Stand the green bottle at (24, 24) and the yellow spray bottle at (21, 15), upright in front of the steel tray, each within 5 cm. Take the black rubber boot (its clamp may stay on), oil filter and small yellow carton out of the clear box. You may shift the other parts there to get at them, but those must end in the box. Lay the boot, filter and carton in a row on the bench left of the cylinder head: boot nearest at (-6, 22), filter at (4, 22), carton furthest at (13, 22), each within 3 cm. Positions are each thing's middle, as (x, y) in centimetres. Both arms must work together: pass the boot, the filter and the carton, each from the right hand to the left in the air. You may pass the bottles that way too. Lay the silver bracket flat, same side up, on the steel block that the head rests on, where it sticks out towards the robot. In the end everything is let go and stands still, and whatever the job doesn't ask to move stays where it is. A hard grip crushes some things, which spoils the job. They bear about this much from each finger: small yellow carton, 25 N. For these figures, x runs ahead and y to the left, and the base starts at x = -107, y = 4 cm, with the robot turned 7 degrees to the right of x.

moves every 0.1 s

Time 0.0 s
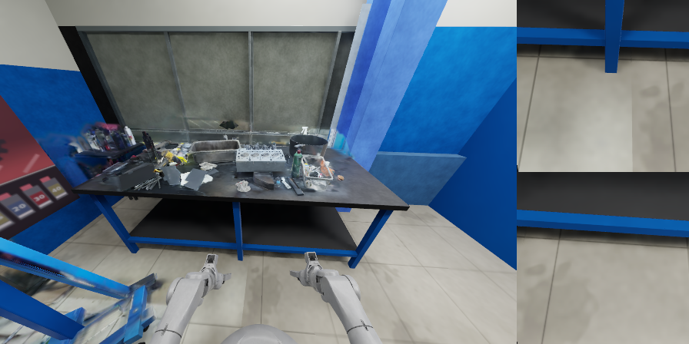C530 R563714352501586551600498501119e553609233 L451716348500587549600501498119e439609231 E500530

L507494505501501500500e502500501 B500500499 E498503
L525476518505504501500e507501501
L549449533511508503500e514502501
L570421544516510503500e520502501
L581397545519510501500e524502501
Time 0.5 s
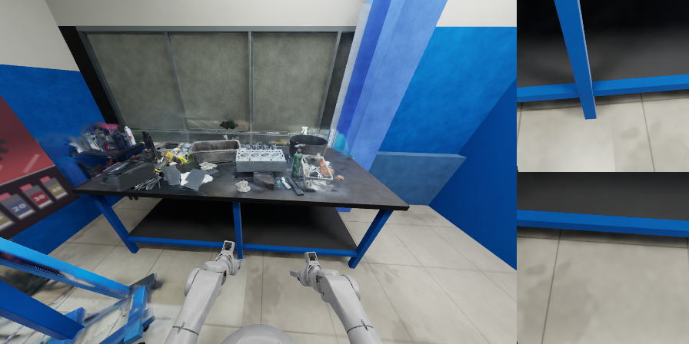C530 R563714352501586551600498501119e553609233 L475692362505577563599505486119e446609232 E500530

L584374541522508499500e527501501
L579359531524505497500e528500499
L565355518524502494500e528498498
L546361507522500492500e526497497
L527380498518498491500e523497497
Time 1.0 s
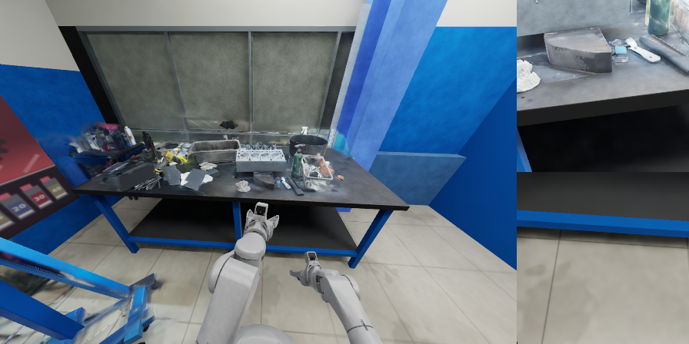C530 R563714352501586551600498501119e553609233 L510622373515545588598504481119e459609232 E500530

L513408494513497492500e518497498
L503445495507498495500e512498499
L498479498502499498500e506499500
L499495499
L500499500
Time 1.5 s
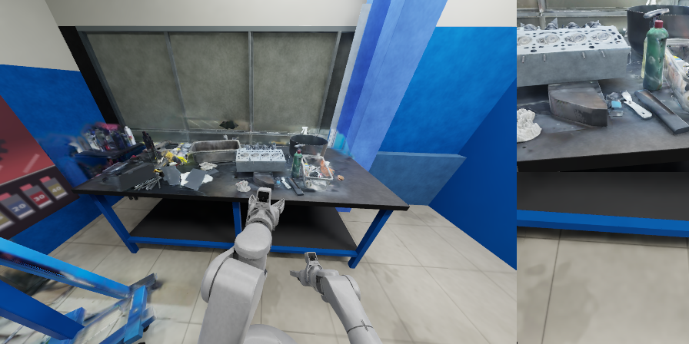C530 R563714352501586551600498501119e553609233 L512603371516536592599500483119e463608231 E500530

hold
hold
R498498505500499500500e502501503
R491491518502495501500e508502510
R482481536504490503500e516504520
R477471551505486503500e525504532
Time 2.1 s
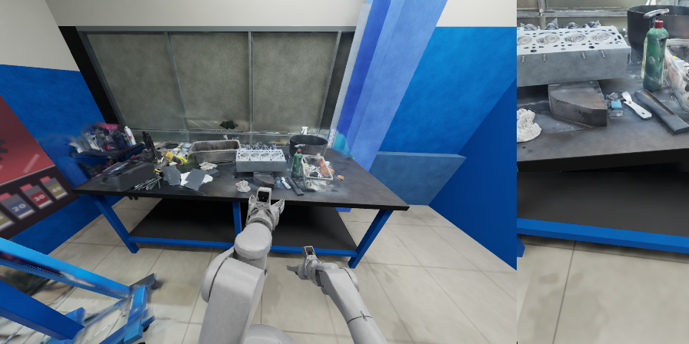C530 R560711358496585553600500508119e556610236 L512603371516536592599500483119e463608231 E500530

R477462560505482503500e533502542
R482454563505480502500e541498551
R492448561504479499500e547491556
R505444555502479497500e552483560
R523441549500481496500e556473562
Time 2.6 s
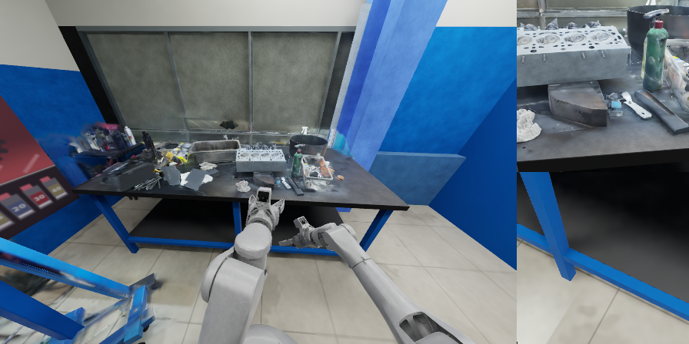C530 R548690383473582551590503543119e576607260 L512603371516536592599500483119e463608231 E500530

R544437543498484494500e558462561
R563433534496488493500e559452555
R579427526495493493500e558443547
R592420518494499493500e557436537
R596414508494504495500e553432526
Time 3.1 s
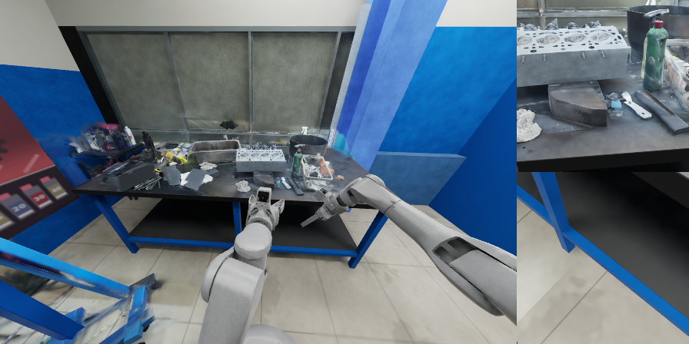C530 R579656393471589535579502561119e606581284 L512603371516536592599500483119e463608231 E500530

R596409500494508498500e548432514
R590410491495511501500e542435503
R580412486497513504500e536441493
R568419481498514506500e530449486
R555428479500513507500e524458483
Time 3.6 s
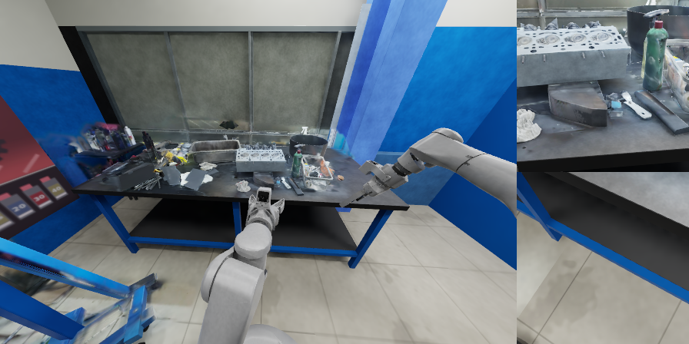C530 R616617385472591531588512545119e625553284 L512603371516536592599500483119e463608231 E500530

R541440481501511507500e518467482
R529457483500509505500e512477486
R517471491501506504500e507486492
R507486497501502502500e503494496
R502496499
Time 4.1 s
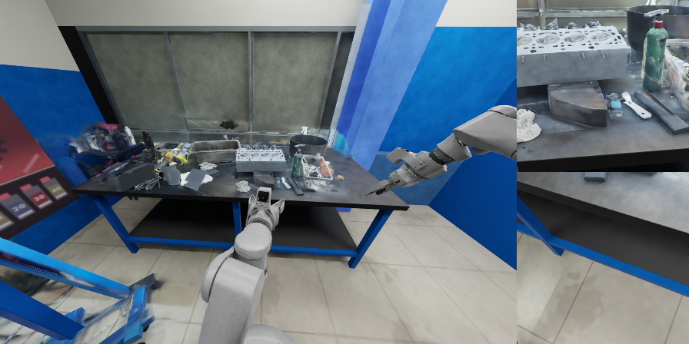C530 R626603379469589534591518537119e630544279 L512603371516536592599500483119e463608231 E500530

R501498501
R502498501
R501498501
R501498501
R501499501
B505499500
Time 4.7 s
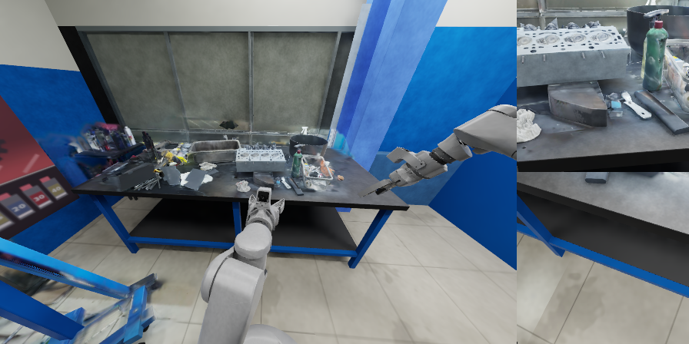C530 R626602379468588534591518537119e630544279 L512603371516536592599500483119e463608231 E500530

B510497500
B514496500
B518494500
B520493501
B520493501
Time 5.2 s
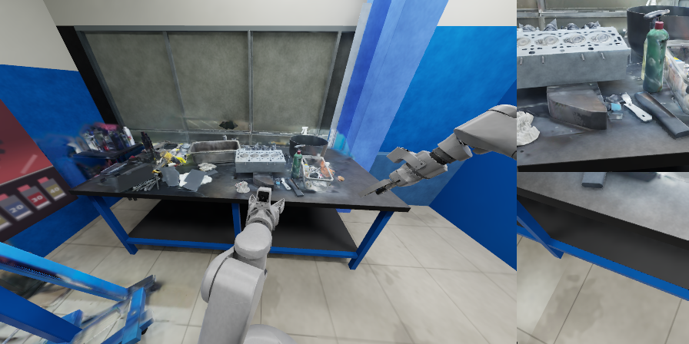C530 R626603384468588534591518537119e630545284 L513604376516536592599500483119e464609236 E500530

B521493500
B521493500
B521492500
B521492500
B520492500
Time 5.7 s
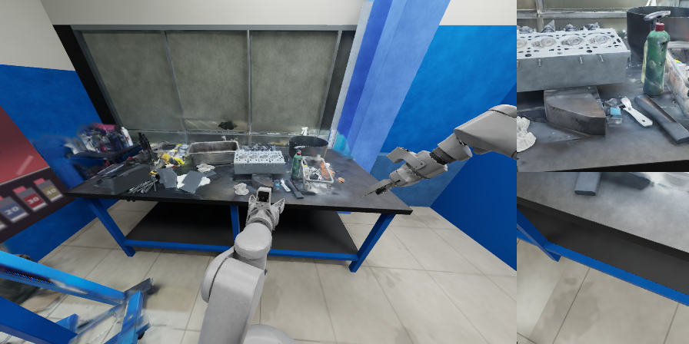C530 R625602379469588534591518536119e629544278 L512602371516536592598500482119e462608232 E500530

B520492500
B520492500
B520493501
B521493501
B521493500
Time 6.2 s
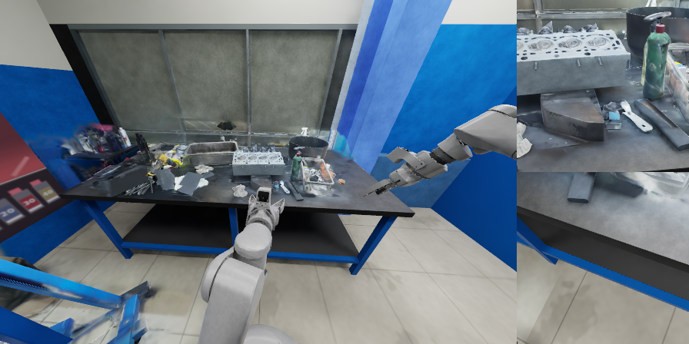C530 R624601377468588534591518537119e628543276 L511602369516536592599500483119e462607229 E500530

B521492500
B521492500
B521492500
B521492500
B521493501
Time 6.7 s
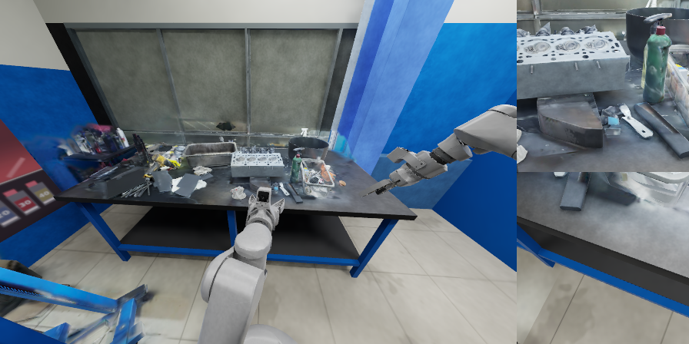C530 R625602377469588534591518537119e629544277 L512603370516536592599500483119e463608230 E500530

B521493500
B520493500
B520493501
B520492501
B520492500
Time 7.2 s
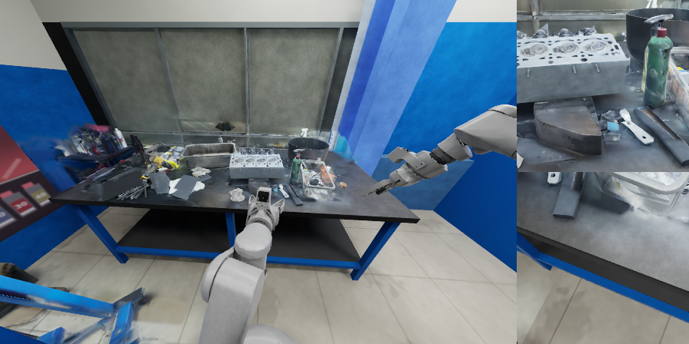C530 R626603380468588534591518537119e631545280 L513604371515536592599500484119e465609231 E500530

B521492500
B521492501
B521492501
B521493501
B521493500
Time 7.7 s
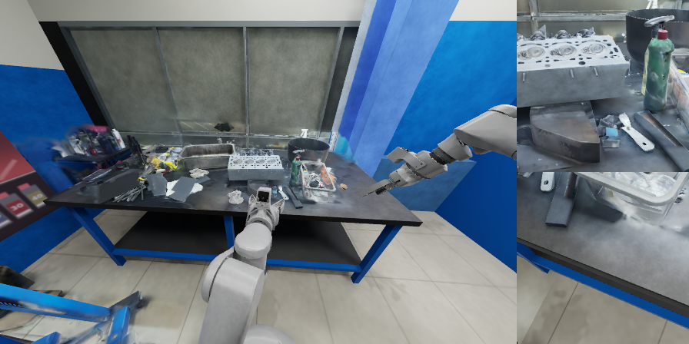C530 R626602378469588535592518536119e629544278 L512602372517536592598500482119e462608232 E500530

B521493500
B520493500
B520492501
B520492501
B521492500
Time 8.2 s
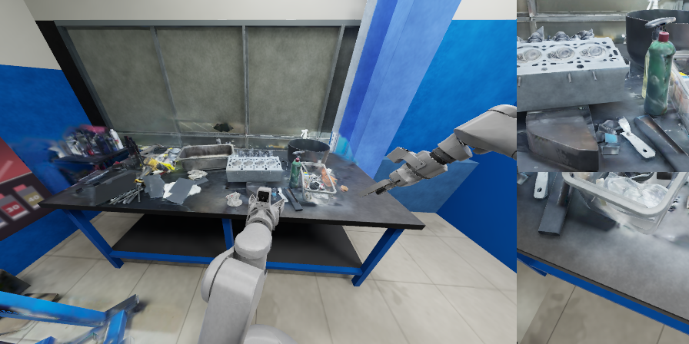C530 R627602381469588535592518536119e630544281 L513603374517536592598500482119e463608235 E500530

B521492500
B521492500
B521493500
B521493501
B521493501
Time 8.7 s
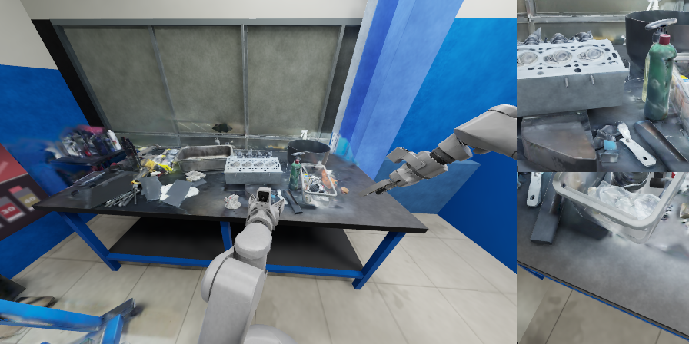C530 R627604379468588534591518538119e632546279 L514605370515536592599500484119e466610230 E500530

B520492500
B520492500
B520492501
B521493501
B521493500
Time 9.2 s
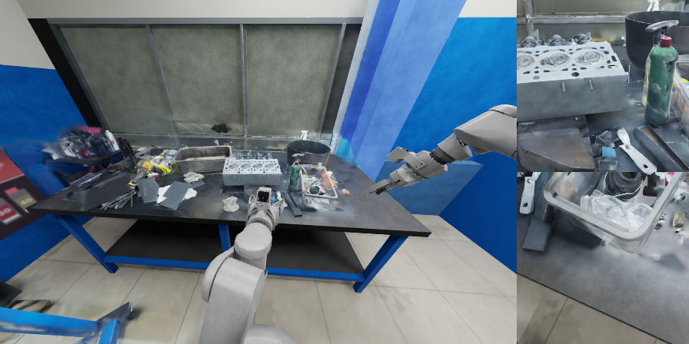C529 R625599380469588534591518536119e628541279 L511600373517536592598500482119e461605233 E500530

B521493500
B521492501
B521492501
B521492500
B521492501
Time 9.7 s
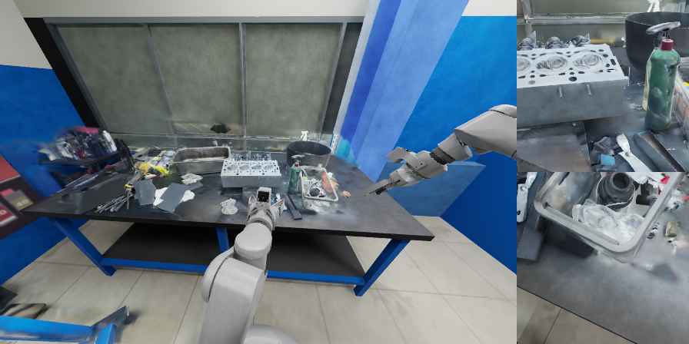C530 R625603380469588535592518536119e628545280 L512603373517536592598500482119e462609234 E500530

B520493501
B520493500
B520493500
B521492501
B521492501
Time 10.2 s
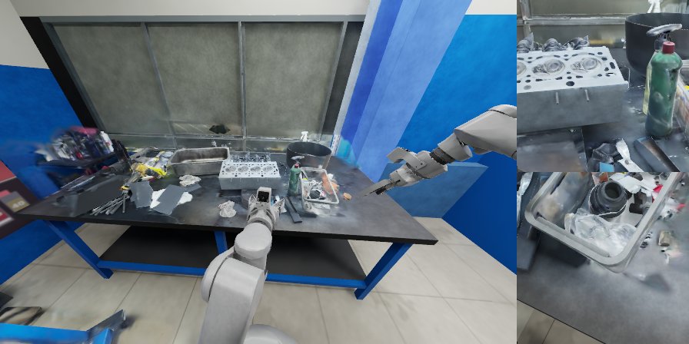C530 R627603377469589534591518536119e631545277 L514604370516536592598500482119e464609230 E500530

B521492500
B521492500
B521492501
B521493501
B521493500
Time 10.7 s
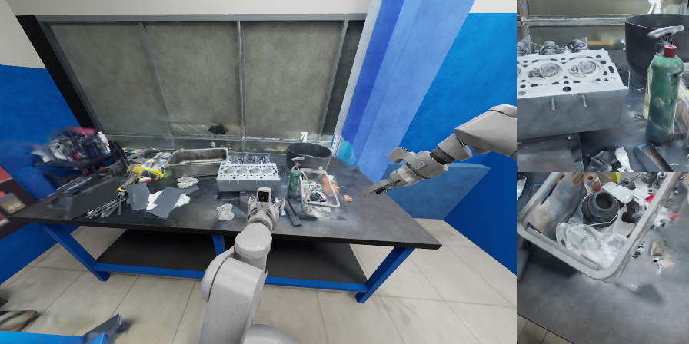C530 R627601378469589535592518536119e630543277 L514602371517536592598500482119e463607232 E500530

B520493500
B520492500
B520492501
B521492501
B521492500
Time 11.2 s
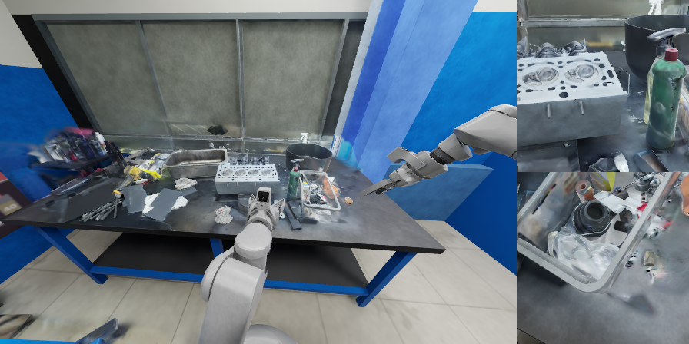C530 R627606381468589534591518537119e632548281 L514607373516536592599500483119e466612233 E500530

B521493500
B521493500
B521493501
B520492501
B520492500
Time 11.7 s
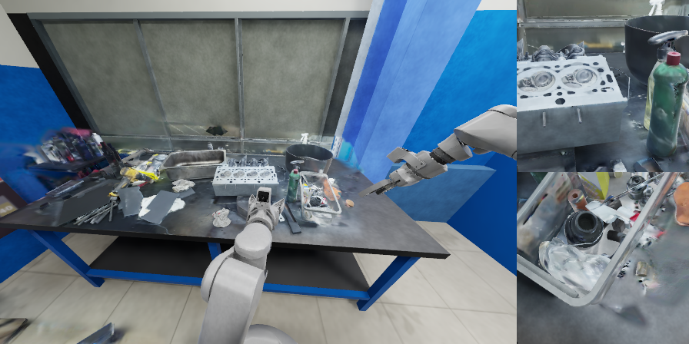C530 R624604381469589534591518537119e628546280 L510605373516536592598500483119e461610233 E500530

B520492500
B521492501
B521493500
B521493501
B521493501
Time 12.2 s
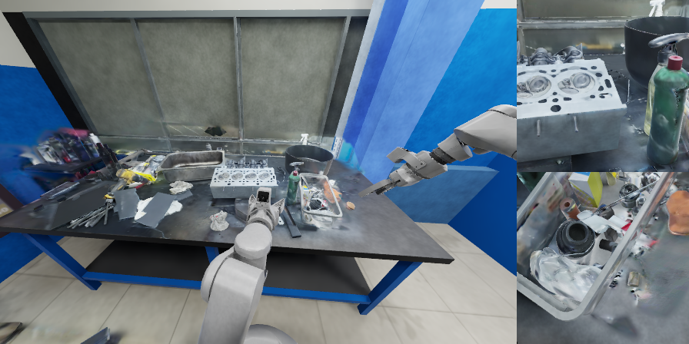C530 R626602378469589534591518536119e629544278 L512603371517536592598500482119e463608231 E500530

B521492500
B521492500
B520492501
B520492501
B520493500
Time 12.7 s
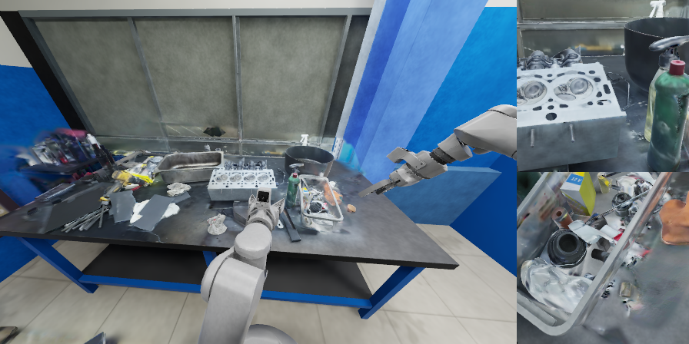C530 R626602378469589535592518536119e629544278 L513602372517536592598500482119e462608232 E500530

B520493500
B521493501
B521492500
B521492500
B521492500
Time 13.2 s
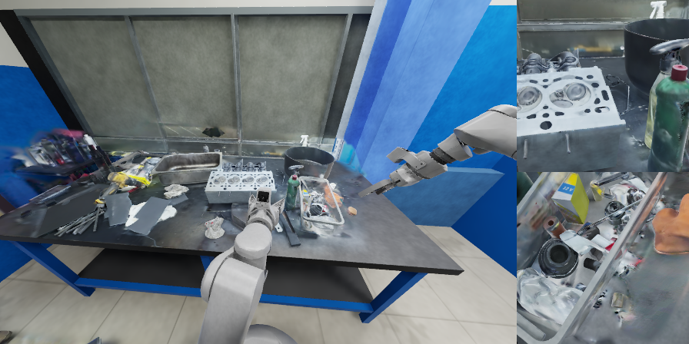C530 R625601378469589535591518536119e628543278 L511602371517536592598500482119e461607231 E500530

B521492501
B521493501
B521493500
B521493500
B520492501
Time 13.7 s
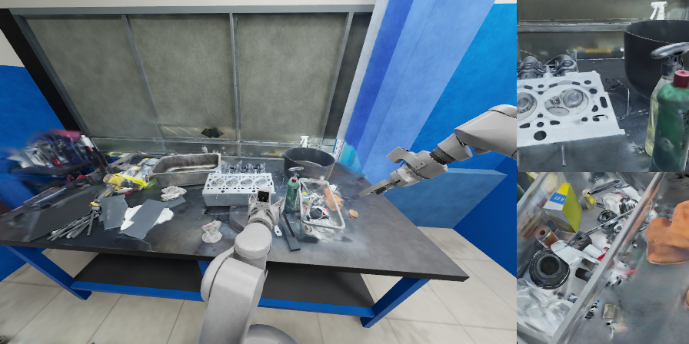C530 R625601384469589534591518537119e629543283 L511602376516536592599500483119e462607236 E500530

B520492501
B520492501
B521492500
B521493500
B521493501
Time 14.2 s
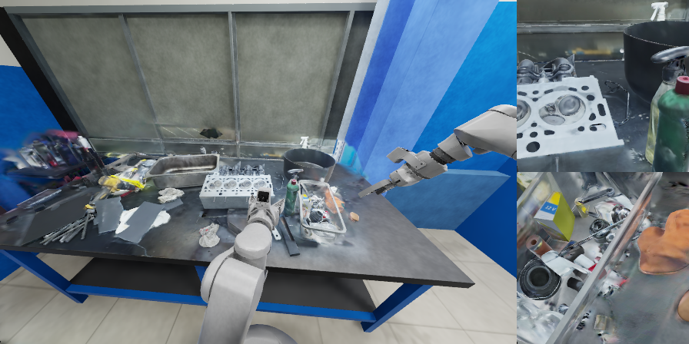C530 R625604377469589534591518536119e629546277 L512605370516536592598500483119e463610230 E500530

B521493500
B521492500
B520492501
B520492501
B520492500
